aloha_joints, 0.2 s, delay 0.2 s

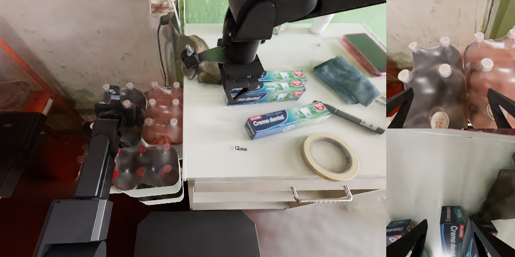R joints -102 25 114 -103 -88 19 68, 496 -65 50, 1 -1 -100, 100 9 1, 58. L joints 6 -9 0 86 0 0 -34, 609 272 -172, 84 9 -53, 1 -99 -15, 99. Torso joints 80. Base. Camera 218 25 341, 51 -1 -86, -1 -100 1
[0.103, -0.151, 0.001, 1.495, 0.003, -0.007, -0.598, 0.99, -1.774, 0.431, 1.990, -1.799, -1.544, 0.323, 1.189, 0.58, 0.080, 0.000, 0.000, 0.000]

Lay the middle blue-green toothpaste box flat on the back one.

[0.103, -0.151, 0.001, 1.495, 0.003, -0.007, -0.598, 0.99, -1.755, 0.428, 1.998, -1.829, -1.508, 0.310, 1.169, 0.59, 0.080, 0.000, 0.000, 0.000]
